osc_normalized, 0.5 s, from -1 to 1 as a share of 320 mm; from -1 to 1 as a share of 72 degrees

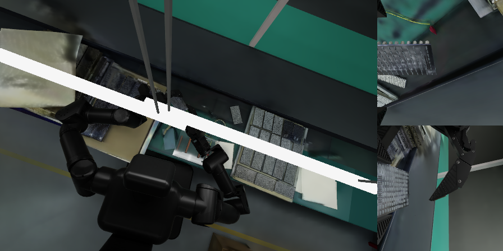R 428 -40 235, 71 68 -16, 66 -73 -18, 68. L 458 -12 234, 41 -58 -70, 56 -44 70, 108. Camera 131 -57 1177, 22 -5 -97, 24 -96 11

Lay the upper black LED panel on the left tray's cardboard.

[-0.001, 0.001, 0.003, 0.592, 0.551, -0.125, 0.03, 0.000, 0.000, 0.000, 0.000, 0.000, 0.000, -1.00]
